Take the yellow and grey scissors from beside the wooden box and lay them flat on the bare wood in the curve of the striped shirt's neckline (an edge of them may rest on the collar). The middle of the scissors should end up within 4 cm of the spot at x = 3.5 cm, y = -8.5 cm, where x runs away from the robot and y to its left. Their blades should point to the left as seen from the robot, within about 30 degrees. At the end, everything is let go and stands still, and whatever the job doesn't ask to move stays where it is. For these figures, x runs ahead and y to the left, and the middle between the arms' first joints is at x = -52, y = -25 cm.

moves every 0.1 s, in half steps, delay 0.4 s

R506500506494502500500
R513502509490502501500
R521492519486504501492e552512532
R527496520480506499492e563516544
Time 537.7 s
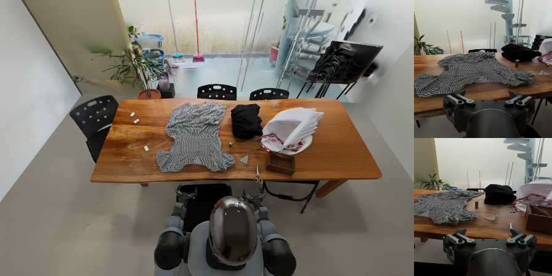C552 R579794377492527596600496509103e586772215 L476795382521528594597500478104e451772221

R528492528476504498487
R532496532472506502491
R543494537472508500487e708456614
R541502535470506498491
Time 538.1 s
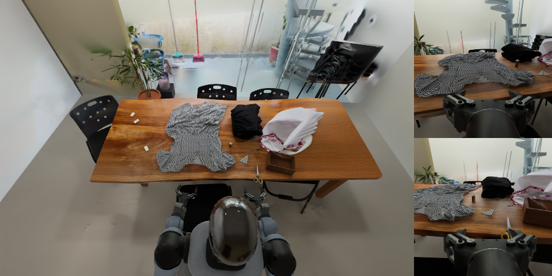C552 R583796379495538593600498506100e592773220 L476795382521528594597500478104e451772221

R544520531462506497486e721376657
R552522532460508495490e670374661
R558522532460508495487e621386648
R556518532466508494492e575406623
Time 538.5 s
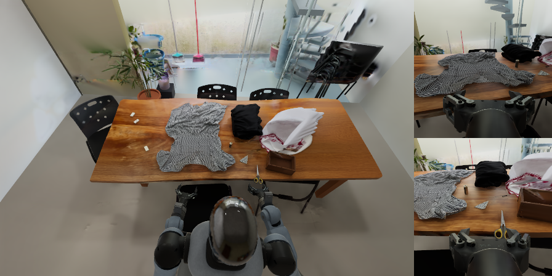C552 R589796385498555584600502502086e615772237 L476795382521528594597500478104e451772221

R544514529476508496490
R530516524480506497494
R521514517484504499493e520454555
R521506515488504499500e517456543
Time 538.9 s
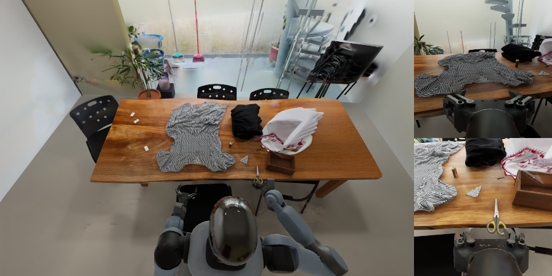C552 R597801390501575566600502497071e645751264 L476795382521528594597500478104e451772221

R513502509494502498500
R506500506
hold
hold
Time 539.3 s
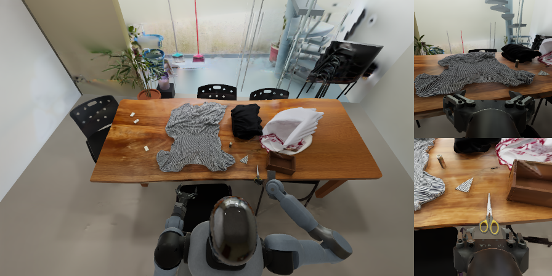C552 R601804393503584555600500493063e650742277 L476795382521528594597500478104e451772221

hold
R503506520500500500491
R505512538500500500491
R506518554500500500481e493496545
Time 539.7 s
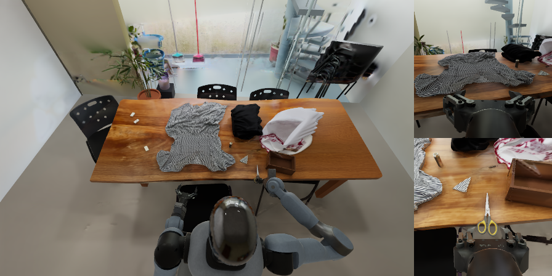C552 R603804394504585553600500492061e651739280 L476795382521528594597500478104e451772221

R506522562500500500486e494492553
R510526561500500500482
R508532558500500500489
R507538544500500500493
R504540534e492494533
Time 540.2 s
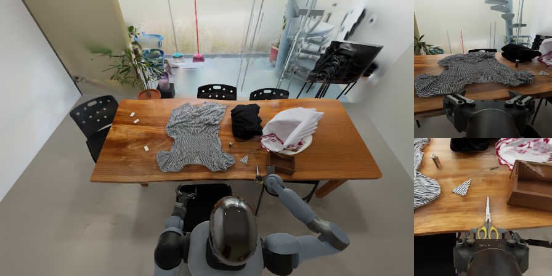C552 R603807402504585552600500493046e650740286 L476795382521528594597500478104e451772221

R505536520e500484526
R505528514
R502522506
R498518502
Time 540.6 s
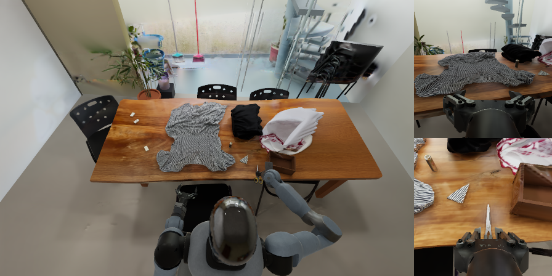C552 R604814412503585553600500494033e647742293 L476795382521528594597500478104e451772221

R500510500500500500468e505480512
R498506498500500500468e507478510
R502496502500500498479
R500498502500500500486
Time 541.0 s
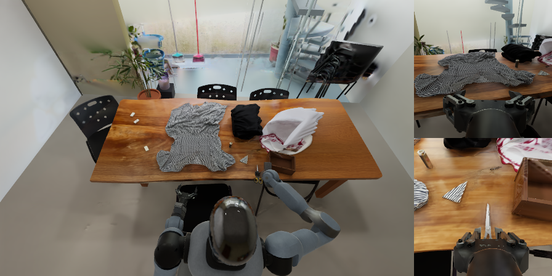C552 R605819414504585553600500494033e647741297 L476795382521528594597500478104e451772221

R498498502500500500486
R498498502500500500486
R498486500
R498476500
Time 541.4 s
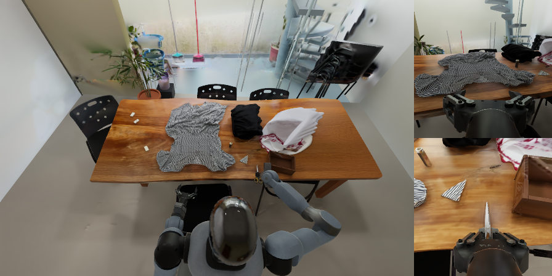C552 R605821414504585553600499493015e647738298 L476795382521528594597500478104e451772221

R492450503
R484434503e511460511
R486452505e509466511
R496480504
hold
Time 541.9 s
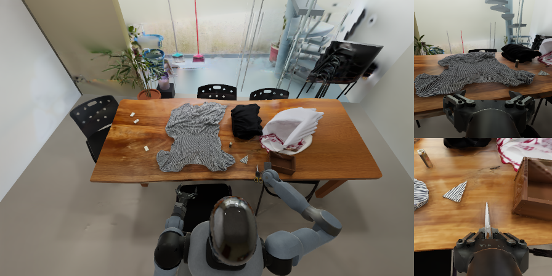C552 R604818414504585552600499493015e648737298 L476795382521528594597500478104e451772221

hold
hold
R484494505500494500490
R471486512500488500490
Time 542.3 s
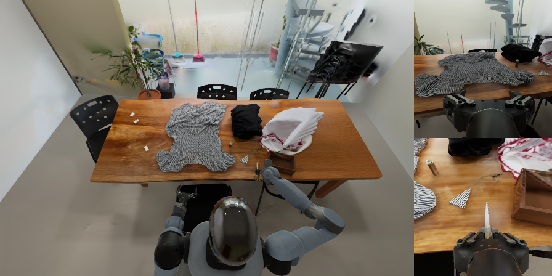C552 R603810414504585553600500493015e649733300 L476795382521528594597500478104e451772221

R441476522500476500490
R426470525500468500490e493466543
R402466529502462502490e490434563
R394464529502458500490
R384470526502456498490
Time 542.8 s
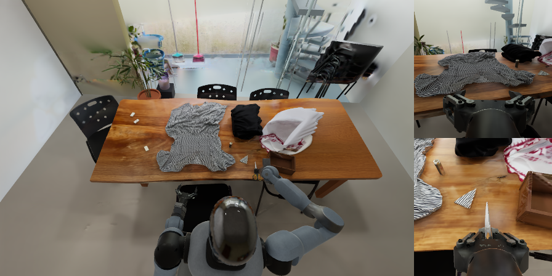C552 R598809416500585552600499500015e648732302 L476795382521528594597500478104e451772221

R383476524502456498490
R383482518500456498490e455436575
R385484518500456498490e449444574
R385486516502456498490
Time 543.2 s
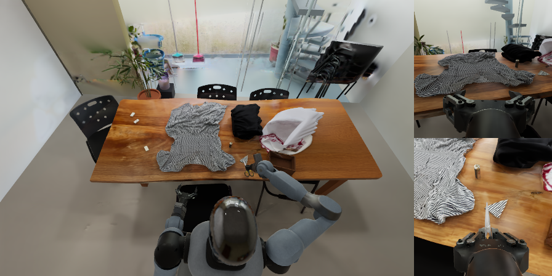C552 R576803420484585550596501529015e645722313 L476795382521528594597500478104e451772221

R385492512502456498490
R382500506500458500490
R382502506500458500490
R382508504502456498490e410466564
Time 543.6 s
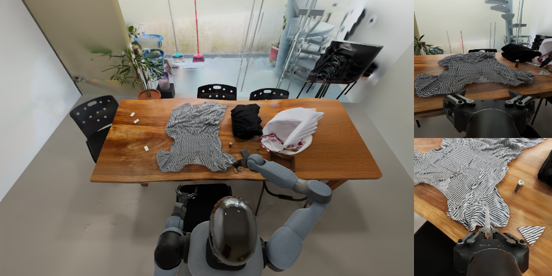C552 R554800422470585543583501555015e637712327 L476795382521528594597500478104e451772221

R382510502502456498490e400464561
R392516499502458498490
R398522499502462500490
R408530496500466500490
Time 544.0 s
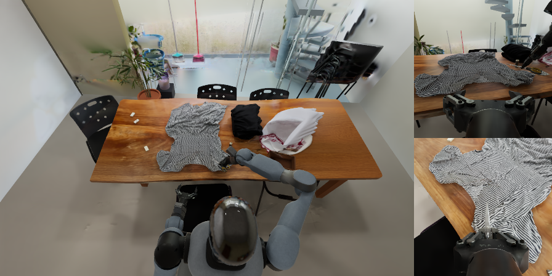C552 R525800422456585530557501582015e621708341 L476795382521528594597500478104e451772221

R415538492500466498490
R433544493500474498490
R443546494500480500490
R464548495500490500490
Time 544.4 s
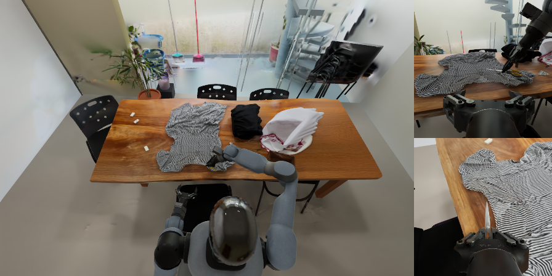C552 R501803421449585516529500596015e601705351 L476795382521528594597500478104e451772221

R474548496
R488540497
R492534497e492538497
R500524500e500532496
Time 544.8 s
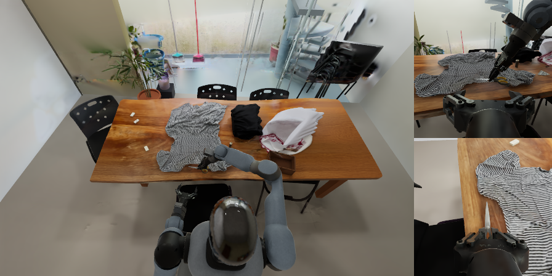C552 R487809418447585507512500599015e586709355 L476795382521528594597500478104e451772221

R500518498
R500508502
hold
hold
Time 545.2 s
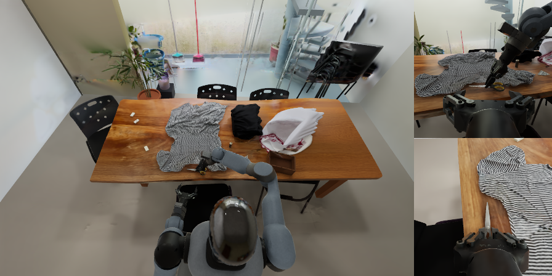C552 R483817418447585506510499599016e582715355 L476795382521528594597500478104e451772221

hold
hold
hold
hold
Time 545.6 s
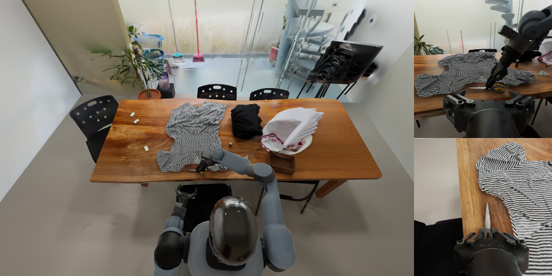C552 R484819418447585506511500599015e582717355 L476795382521528594597500478104e451772221

hold
R500500498500500500520
R500500498500500500520
R500500500500500500517
R502500502500500500506
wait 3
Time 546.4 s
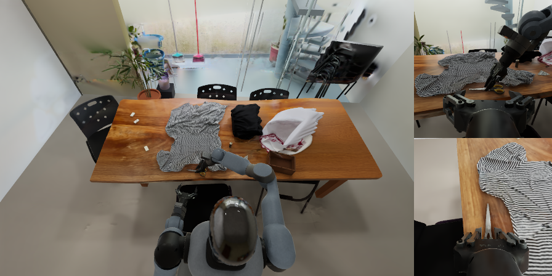C552 R483819417447585506511500599031e582718355 L476795382521528594597500478104e451772221

R504482500500500500506
R506464500500500500506
R518434501500500500525
R528418496500500500522
R552412494502500500515
R565412489e579452483
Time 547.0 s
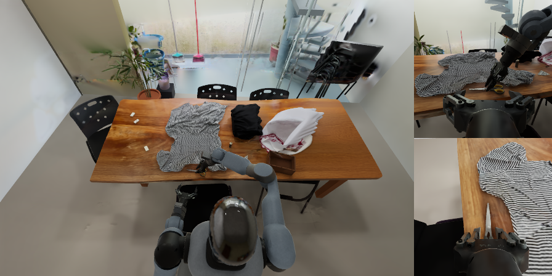C552 R484819417447585506511500599035e582717355 L476795382521528594597500478104e451772221

R542448493e549476487
R506480496
R493500490
hold
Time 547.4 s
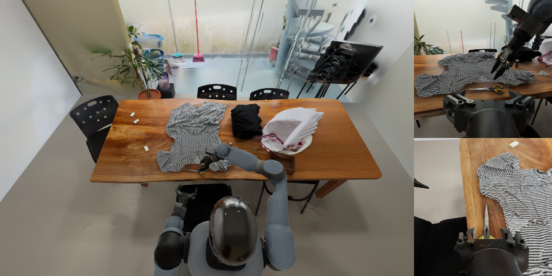C552 R491804417448585506512500599059e592708354 L476795382521528594597500478104e451772221

hold
hold
hold
hold
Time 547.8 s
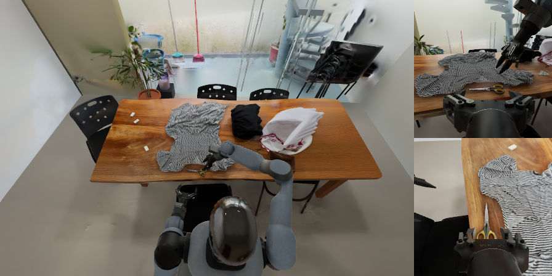C552 R496798416448585507511499599059e598705353 L476795382521528594597500478104e451772221

hold
hold
hold
hold
